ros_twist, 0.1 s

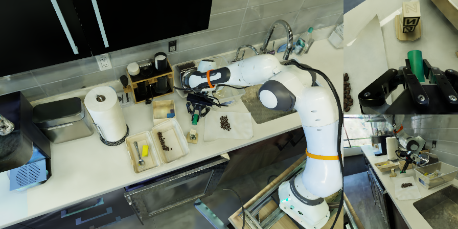R 598 103 47, -29 38 -88, 80 60 0, 29. Camera 74 634 1188, 46 -32 -83, -58 -82 0

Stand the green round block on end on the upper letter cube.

twist: {linear: {x: -0.025, y: 0.033, z: 0.047}, angular: {x: -0.52, y: -0.39, z: 0.00}}
gripper: {position: 0.000}
